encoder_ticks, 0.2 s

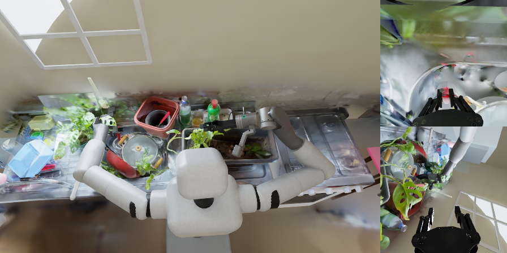R joints 66 70 -37 -123 14 -37 47, 295 -33 439, 11 93 -36, -22 38 90, 46. L joints -79 57 97 -59 -107 54 15, 532 483 20, 30 7 -95, 12 -99 -4, 14. Camera -160 48 1242, 50 -2 -87, -6 -100 -1
2800,2840,1627,643,2209,1632,2581,46,1151,2699,3156,1377,836,2664,2213,14

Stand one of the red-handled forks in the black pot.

2800,2840,1627,643,2209,1632,2581,46,1119,2709,3144,1356,819,2687,2249,8
